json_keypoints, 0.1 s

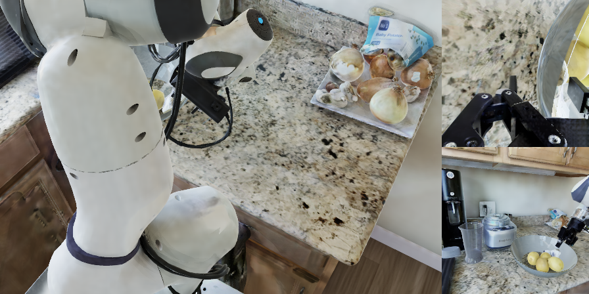R 448 246 74, -3 54 -84, -5 84 54, 60. Camera -168 -206 846, 54 31 -78, 49 -87 0
{"arm": {"points": [451.4, 181.4, 174.9, 449.5, 212.3, 52.3, 445.8, 279.7, 95.5]}}

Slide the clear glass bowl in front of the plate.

{"arm": {"points": [450.9, 179.8, 176.5, 448.6, 211.4, 54.0, 445.6, 278.7, 97.8]}}
